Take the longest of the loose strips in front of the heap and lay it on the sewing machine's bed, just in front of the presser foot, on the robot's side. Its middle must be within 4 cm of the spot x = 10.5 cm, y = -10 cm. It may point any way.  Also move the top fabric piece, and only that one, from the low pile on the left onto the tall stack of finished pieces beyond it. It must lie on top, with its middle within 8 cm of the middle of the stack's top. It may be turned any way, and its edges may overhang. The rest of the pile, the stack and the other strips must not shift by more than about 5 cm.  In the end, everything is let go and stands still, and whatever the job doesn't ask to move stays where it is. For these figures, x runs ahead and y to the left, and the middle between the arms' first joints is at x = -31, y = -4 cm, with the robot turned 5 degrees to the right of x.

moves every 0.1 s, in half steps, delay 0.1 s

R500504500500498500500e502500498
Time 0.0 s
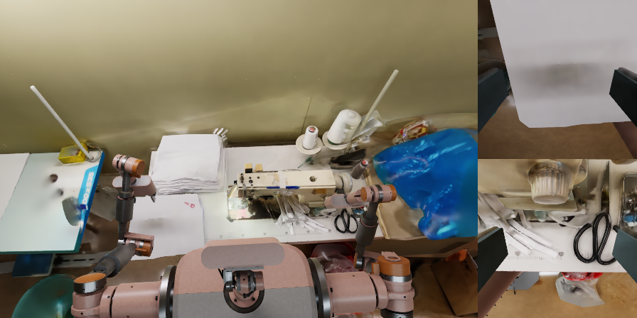C557 R601788370498596528600500506078e617788312 L397789378501600497600499503078e392776326

R496512502500488500500e503504488
R494524500498476500500e507508478
R494536498496468500500e511510469
R492546496496460500500e518512459
R490556494498454500500e522512449
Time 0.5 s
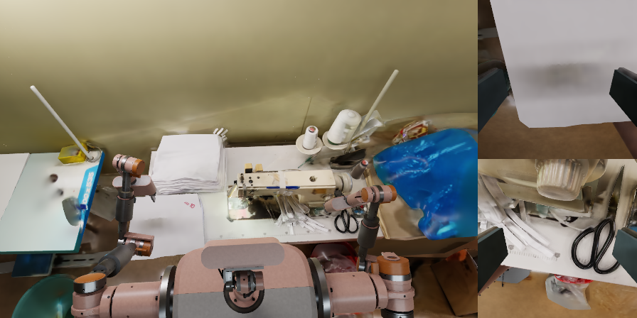C557 R601794370493596526595499530078e620790306 L397789378501600497600499503078e392775326

R491562488498448502500e525512441
R489566481498446506500e525510437
R489566479500446508500e527508435
R487566475502448508500e529504433
R489564473504452510500e529502433
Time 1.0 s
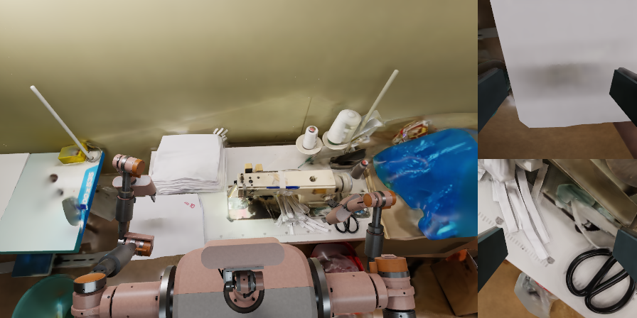C557 R598810367478596519569501573078e627791292 L397789378501600497600499503078e392775326

R489560471505454512500e527498435
R491554472505460512500e525496439
R493548472505466512500e523494445
R495540476506472510500e518494453
R497532478506478508500e514494461
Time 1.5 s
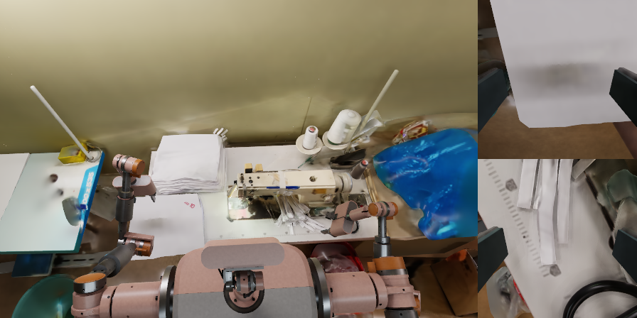C557 R597822360462592514537501593078e633791278 L397789378501600497600499503078e392775326

R497524484506486508500e509496468
R496514490502492506500e505498480
R496506496e500500494
R496502500
R496502500
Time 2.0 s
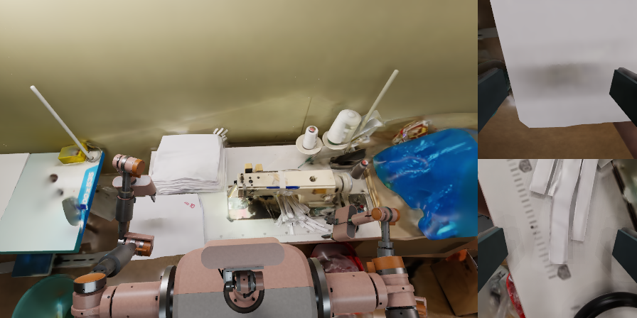C557 R597825358458590513530500595078e635790273 L397789378501600497600499503078e392775326

R496502500
R496500500
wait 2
R500502500500502500495
R500504500502504498495
R500504498502504500492
R500504498500504500492
R500506498500504500492
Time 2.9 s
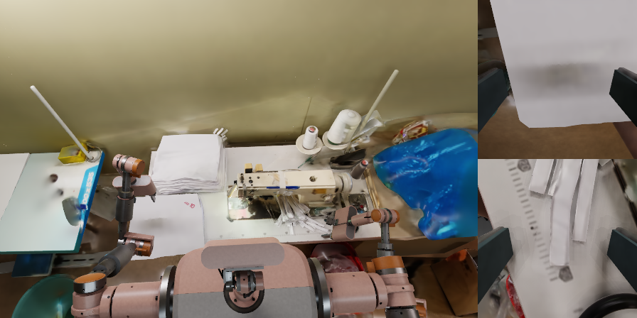C557 R597826358458590514532500595068e635790272 L397789378501600497600499503078e392775326

R500504498500504500492
R500504498500502500492
R500504500500500500492
R500506500500500500492
R500506500500500500492
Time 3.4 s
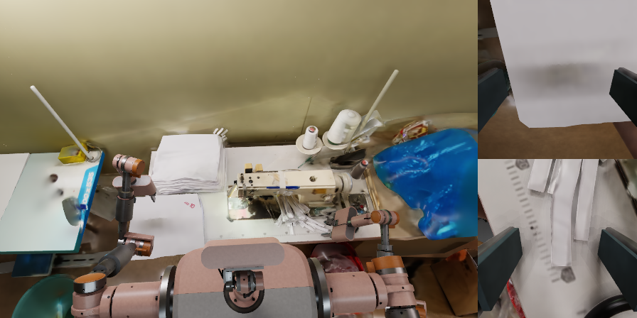C557 R597827358459590515534499594053e634790270 L397789378501600497600499503078e392775326

R500504500500500500492
R500502500500500500492
R500504500500502500492
R500506500500502500492
R500506500500500500492
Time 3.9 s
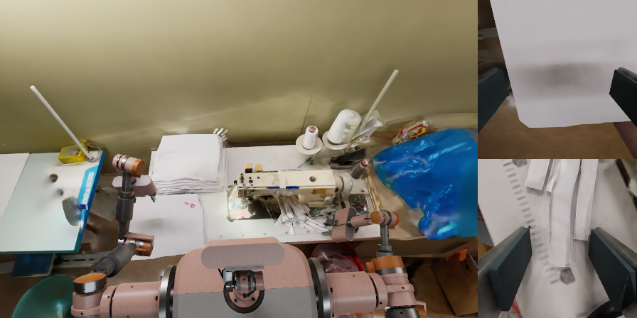C557 R597828358459590516534499594039e634790270 L397789378501600497600499503078e392775326

R500504500500500500492
R500504500500500500492
R502504502500500498494
R502506504
R502506504
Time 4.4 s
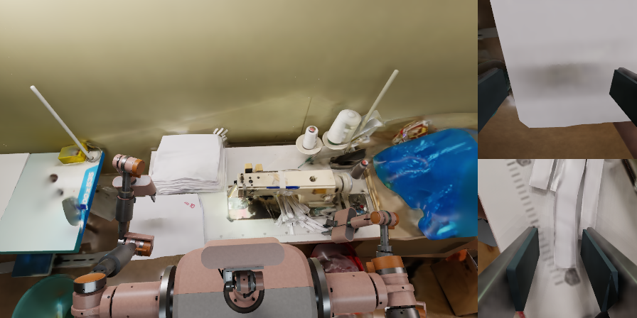C557 R597828357458590515534500594030e634790270 L397789378501600497600499503078e392775326

R504506502
R500500500
hold
R502500500
R502500500
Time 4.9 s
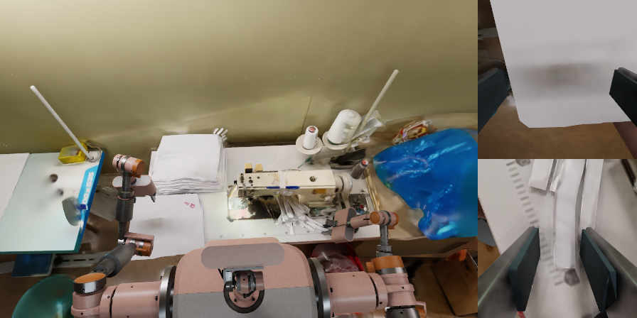C557 R597828357459590515534500594029e634790270 L397789378501600497600499503078e392775326

hold
R502500500500500500495
R502500500500500500495
R502500500500500500492
R500500502500500500492
R500500500500500500492
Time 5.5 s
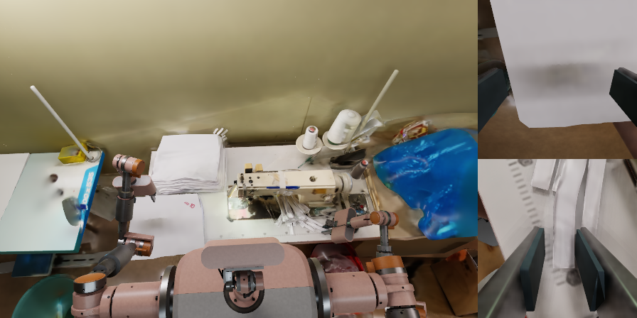C557 R596828357459590515534500594020e634790270 L397789378501600497600499503078e392775326

R502500500500500500492
R502500502500500500493
R500500502500500500494
R500502500500500500495
R500502500500500500495
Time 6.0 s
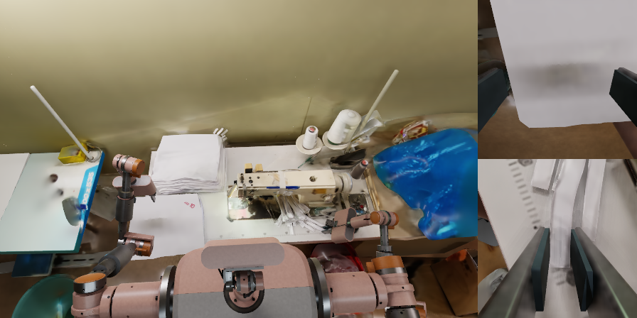C557 R596828357458590514534500594014e634790270 L397789378501600497600499503078e392775326

R512496497500500500506
R522490495
R522490493
R520472493
R522456491
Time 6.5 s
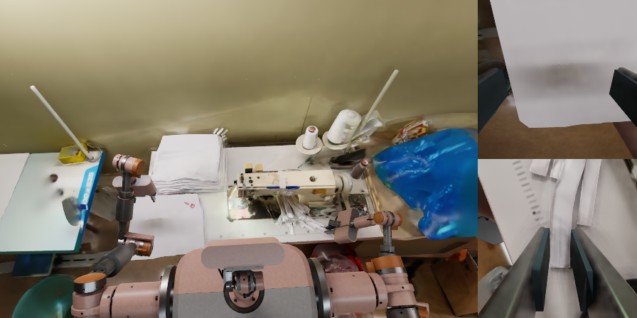C557 R600826355459590514534501594014e637789270 L397789378501600497600499503078e392775326

R522428493
R520408495
R518400497
R514400499
R508440502
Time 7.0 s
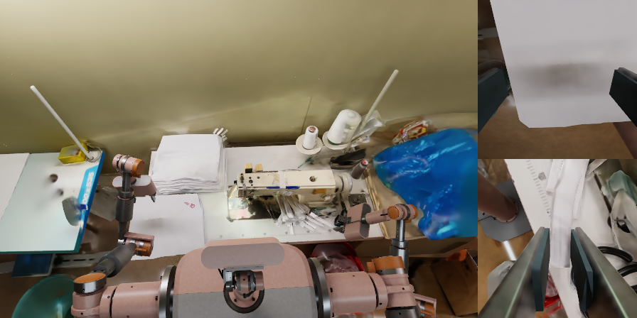C557 R605804353459590513534502594014e642787276 L397789378501600497600499503078e392775326

R504480504
hold
hold
R488504499e496502502
R458512504496502502500e481510511
R413524510494502504500e463518526
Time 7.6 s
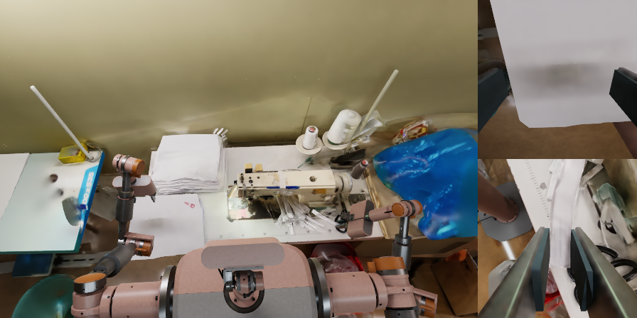C557 R602803354459590514535502594014e640787282 L397789378501600497600499503078e392775326

R371528512494498504500e444524539
R339528508494496502500e430526551
R318520505494496502500e419524560
R306512497498494500500e415520564
R306502487502490498500e415514564
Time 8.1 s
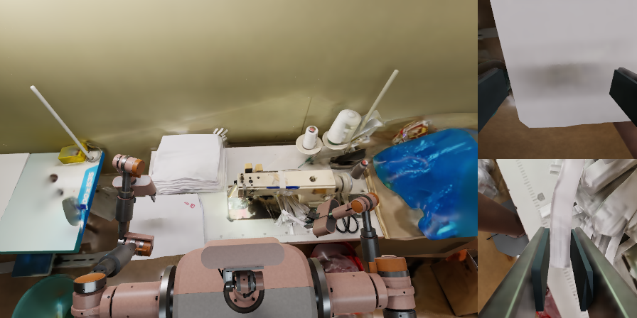C557 R563809356457590508536508593014e625792293 L397789378501600497600499503078e392775326

R317494477506490498500e417508560
R335488472510490498500e425502553
R363486470510490498500e438498545
R399488473510492498500e452496536
R441492481506494500500e471496521
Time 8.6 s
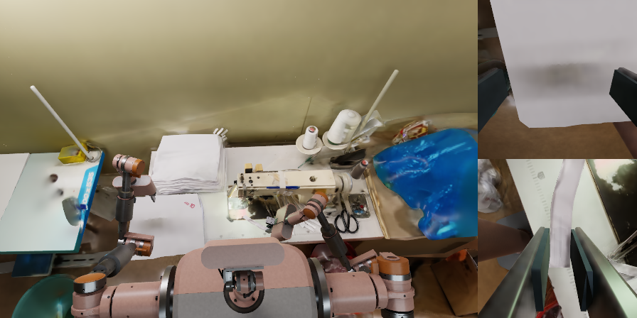C557 R525807350458590512530502595014e609793305 L397789378501600497600499503078e392775326

R476496493e488498509
R494498500
hold
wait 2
R491512512500508500500e494502496
R474540541498528500500e479506487
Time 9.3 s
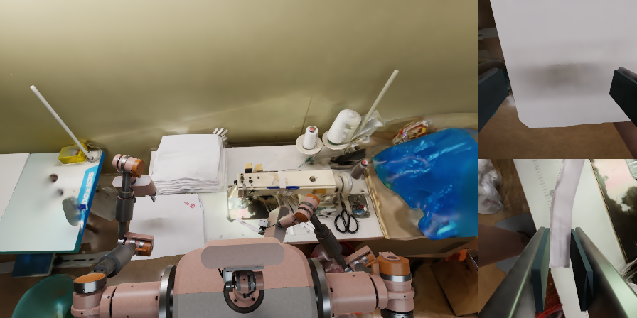C557 R522807351458590513531500595014e605793306 L397789378501600497600499503078e392775326

R459574566496546500500e463510476
R454596574498552500500e455512468
R461594560502546498500e459510468
R476566535502528498500e471506479
R489528512500510498500e486502491
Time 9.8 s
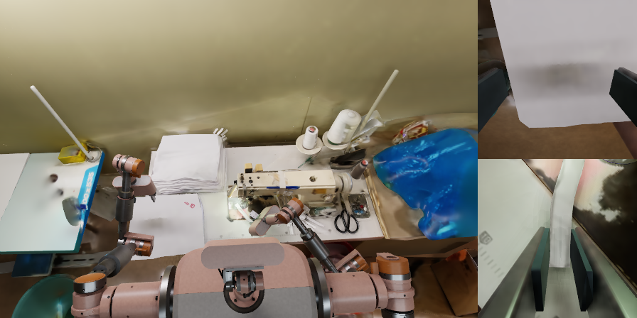C557 R513827366467590528564500577014e598795301 L397789378501600497600499503078e392775326

R496506500
hold
hold
hold
R500500500500500500518
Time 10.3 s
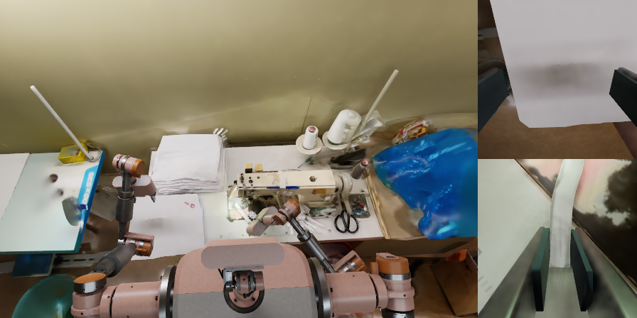C557 R513828366467590528565500576014e596795300 L397789378501600497600499503078e392775326

R500500500500500500518
R500502500500500500506
hold
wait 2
R510472492
R521446483
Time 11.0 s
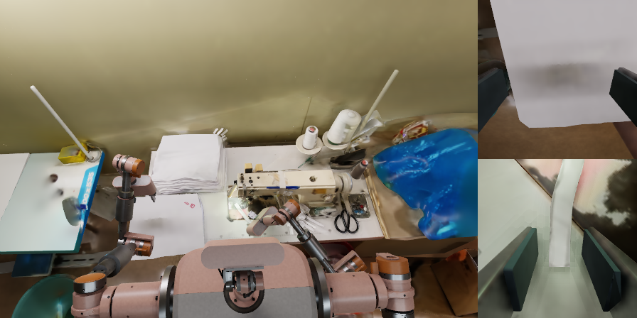C557 R514826365468590528565500576032e596795301 L397789378501600497600499503078e392775326

R527418477502500500540
R533404474502500500540
R531406475502500502527
R529416477500500502506
R517452487
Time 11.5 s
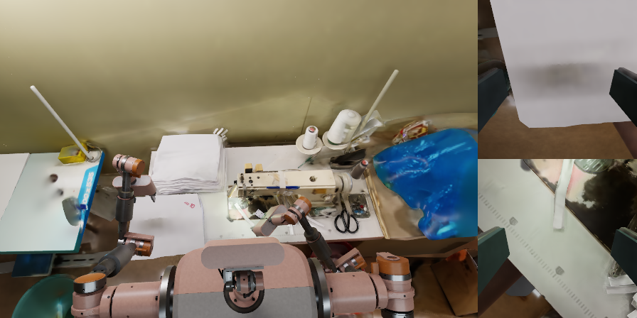C557 R522805359468590528565500576077e596794304 L397789378501600497600499503078e392775326

R502484498
hold
Re508498506
L500502502500498500500e500500500
L500506508500488498500e502500500
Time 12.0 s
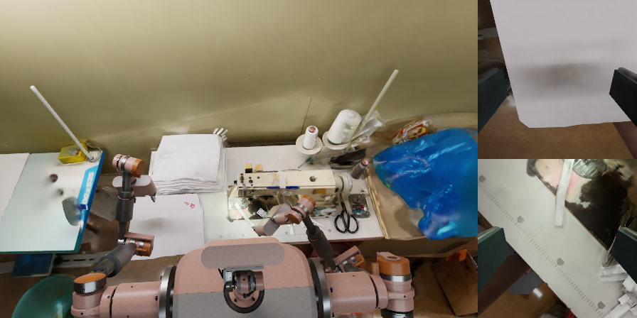C557 R521802358467590528566500576077e595793307 L397789378501600497600499503078e393775326

L499512514500476496500e504500500
L497518522500466494500e506500500
L497524526498456494500e506500500
L495530530496448492500e508500500
L494536534496444492500e510500500
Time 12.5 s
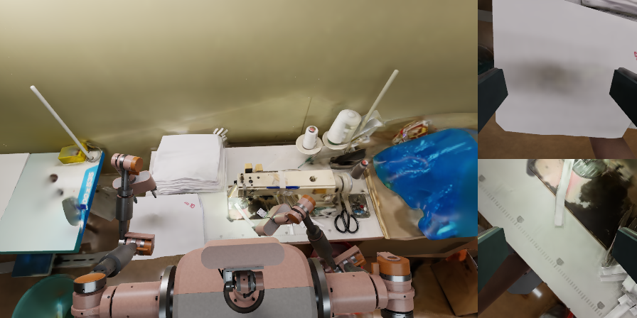C557 R522802358467590528565500576077e595793307 L396794384507600497593494537078e394776326

L492540536496438492500e510502500
L492544536494434490500e512502501
L490546534492434490500e512500501
L491548532490434490500e512500501
L491550530490434490500e512500501
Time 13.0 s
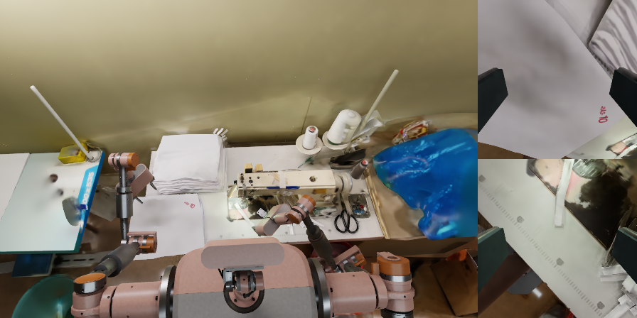C557 R522802358467590528565500576077e596793307 L394805393517599499554491584078e396776326

L491550526490438490500e512502499
L493548522490442492500e512502499
L495544518490448492500e510500500
L495540514490456494500e508500500
L496532510492464494500e506500500
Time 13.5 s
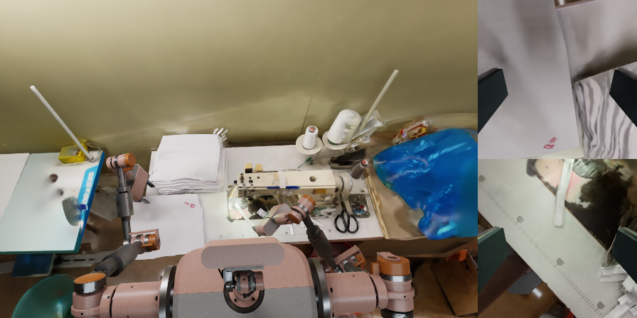C557 R521802358467590528565500576077e596793307 L392817398524597501505497600078e399776326

L498524508494474496500e506500500
L500514506496484498500e504500500
L500506502e502500500
hold
hold
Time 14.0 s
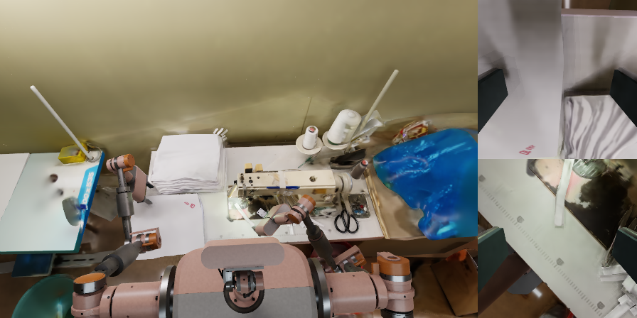C557 R521802358467590528565500576077e596793307 L392820399526597502493500600078e400776326

hold
hold
L500502500500500500460
L500504500500500500460
L500504500500500500474
L500504498500500500491
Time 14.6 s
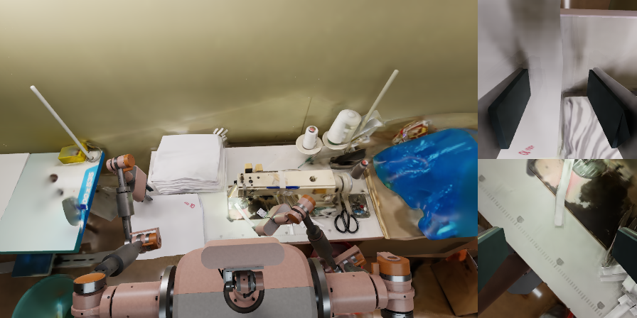C557 R521802358467590528565500576077e596793307 L392820400526597502492500600038e399776326

L500506498e480506489
L500504498e476506489
L498504498
L498504500
L500506500
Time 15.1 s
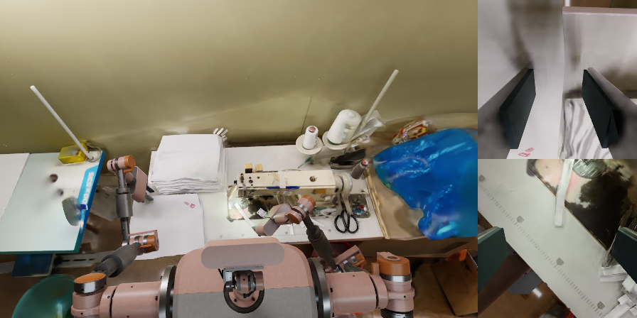C557 R521802358467590528565500576077e596793307 L393821400526597502492500600035e397777325

L502506500
L500504500
L500504500e482504493
L500506498e480504491
L498506498
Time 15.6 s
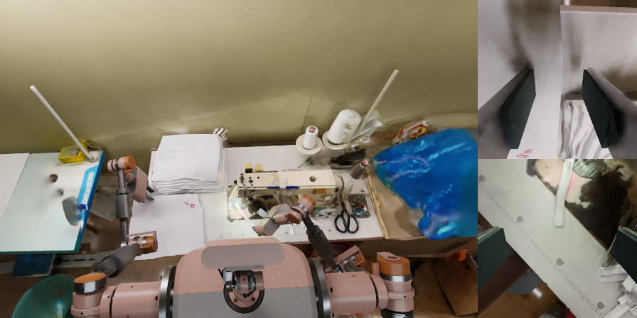C557 R521802358467590528565500576077e596793307 L393823399526597502492500600035e396777324

L500506500
L500504500
L500504500
L500506500
L500506500
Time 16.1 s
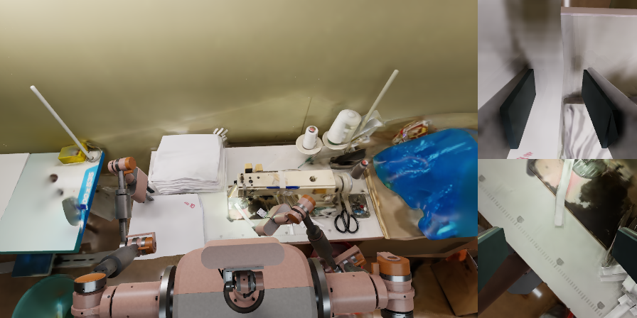C557 R521802358467590528565500576077e596793307 L393824400526597502492500600034e395778324

L500506498e488504493
L500504498e486502493
L500500500
hold
hold
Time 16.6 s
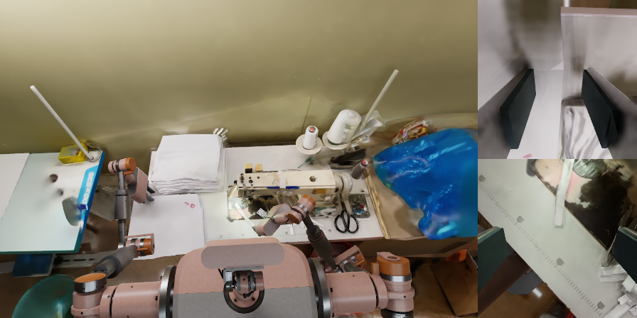C557 R521802358467590528565500576077e596793307 L393824400526597502492500600034e393778323

hold
L500502500500500500466
L500502500500500500466
L500500500500500500484
L500500498500500500492
L500500500500500500492
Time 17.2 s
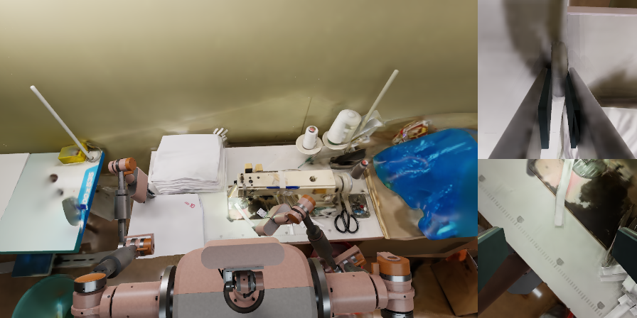C557 R521802358467590528565500576077e596793307 L393824400526597503492499600009e393778323

L500500500500500500492
L500470500
L500440500
L500410506508500500492
L499394512514500501492
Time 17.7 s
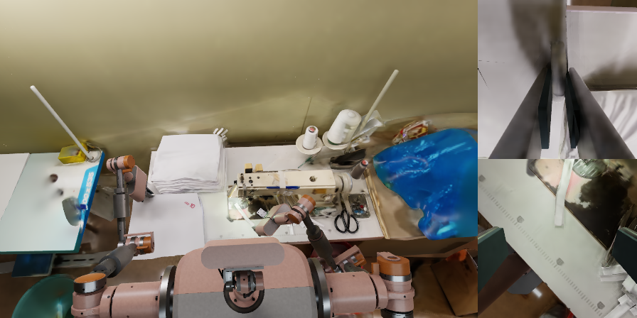C557 R521802358467590528565500576077e596793307 L392814399526597503492499600009e393776326

L501388518518500501492
L503388524520500501492
L507388528520500501492
L509390530520500501492
L511398531518500501492
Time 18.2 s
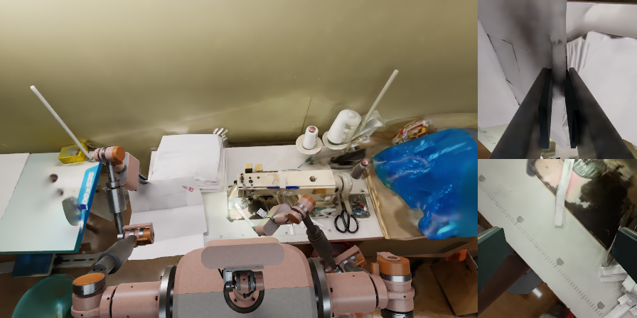C557 R521802358467590528565500576077e596793307 L393787405524595518492483598009e394770332

L513404529518500503492
L507444516510500500492e491478518
L504480506e488492505
hold
hold
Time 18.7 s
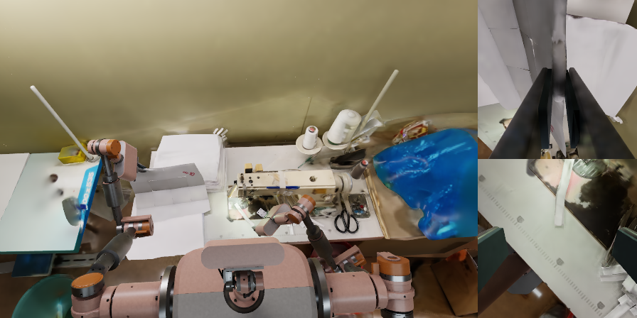C557 R521802358467590528565500576077e596793307 L395774408525594525492476597009e394765337

hold
hold
L502500506e500500500
L505504522504500500492e502498502
L512510545508500498492e504496504
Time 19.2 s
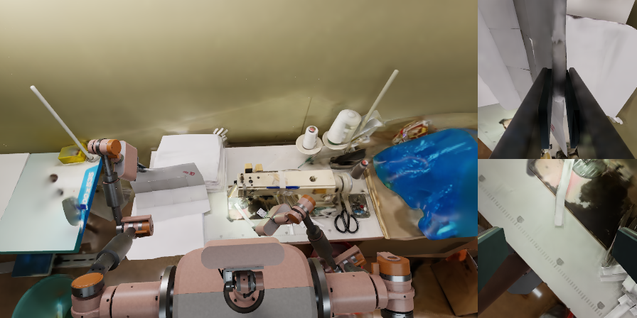C557 R521802358467590528565500576077e596793307 L396775410525593526492475597009e394765338

L519516565510502496492e508492508
L524520583512502497492e509488512
L530524595512500497492e511486515
L533530604514500499492e513484517
L533534608516500499492e515484515
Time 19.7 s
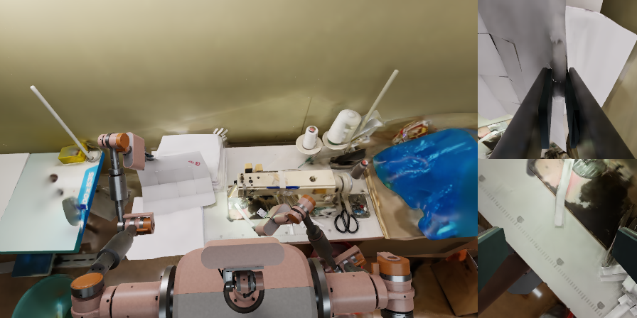C557 R521802358467590528565500576077e596793307 L401780432527589537491464593009e396762340

L533540610518500499492e515484515
L533542608520500501492e515482515
L531544602518500503492e515482515
L530544593518502503492e515480517
L526542583518502503492e515482515
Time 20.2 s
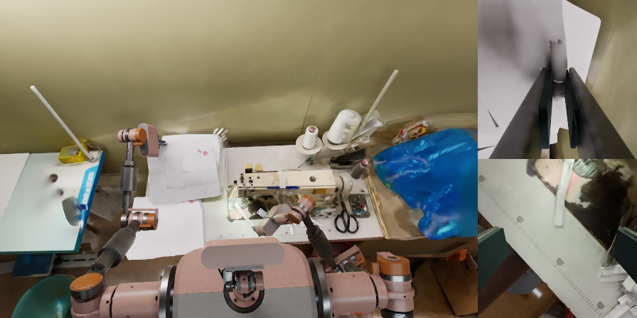C557 R521802358467590528565500576077e596793307 L409791459526582552492449585009e399758344

L523540573516500505492e513484513
L521536563516500505492e511484513
L518530551514500505492e512486511
L514526539510500504492e510488508
L511516529508502504492e506490506
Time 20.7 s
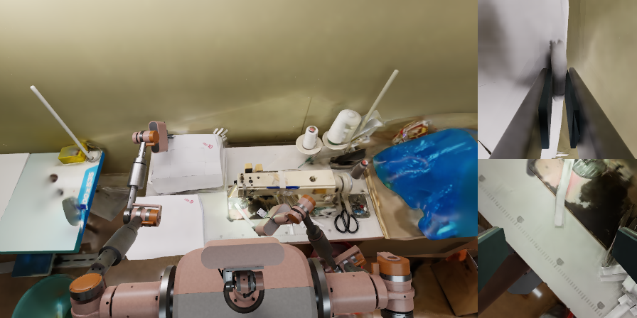C557 R521802358467590528565500576077e596793307 L413799474523575562494438578009e402754346

L505510516e504494504
L502504506e502500500
hold
hold
hold
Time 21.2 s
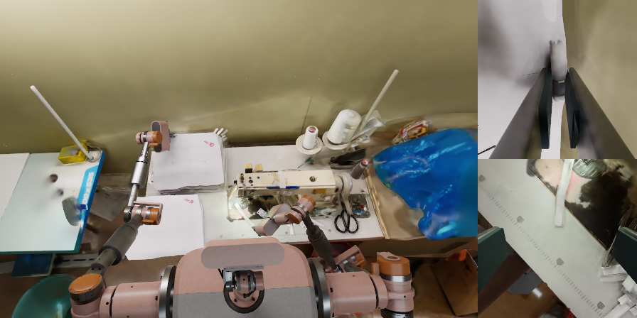C557 R521802358467590528565500576077e596793307 L414801476523574563496436577009e403753347

hold
L500500500502500500516
L500500500500500500516
L500500500500500500508
hold
hold
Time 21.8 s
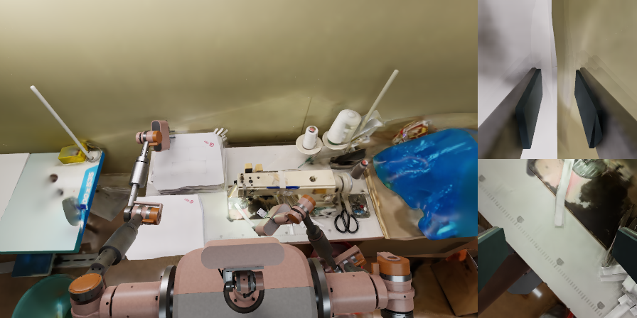C557 R521802358467590528565500576077e596793307 L414800477523574564496435576024e403753347

hold
L497470486
L495440472
L492410462502500500540
L492394454502500500540
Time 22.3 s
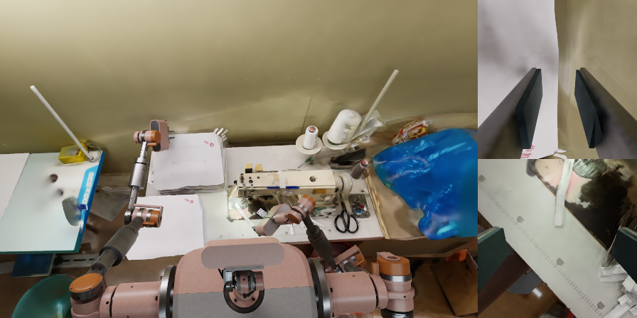C557 R521802358467590528565500576077e596793307 L415790471523574563496436577043e402756346

L492398456502500500535e468508493
L492406460502500500514e460500496
L493448476
L498482494
hold
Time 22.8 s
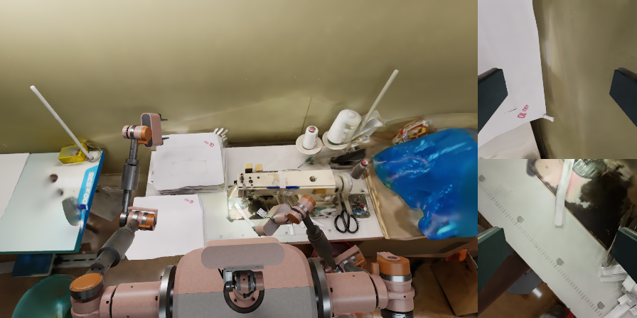C557 R521802358467590528565500576077e596793307 L413772464523574564496435576078e398757344

hold
hold
hold
hold
hold
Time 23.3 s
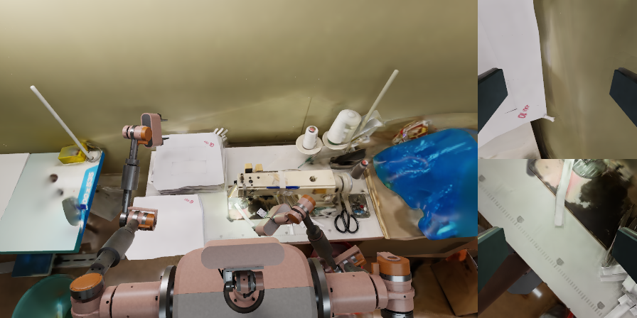C557 R521802358467590528565500576077e596793307 L413772464523574564496435576078e398757344

hold
hold
hold
hold
hold
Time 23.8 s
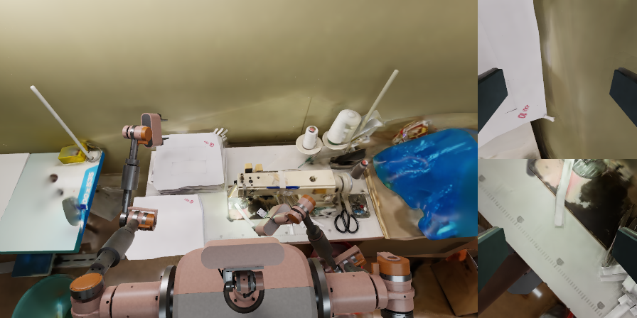C557 R521802358467590528565500576077e596793307 L413772464523574564496435576078e398757344

hold
hold
hold
hold
hold
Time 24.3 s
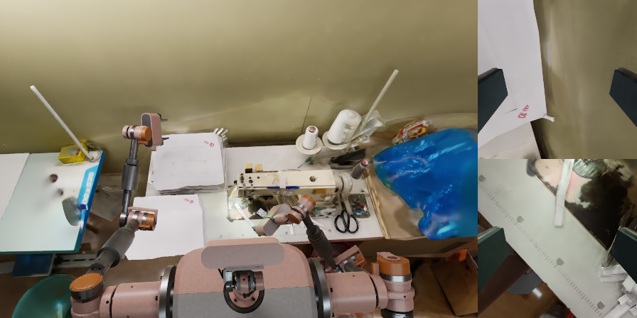C557 R521802358467590528565500576077e596793307 L413772464523574564496435576078e398757344

done
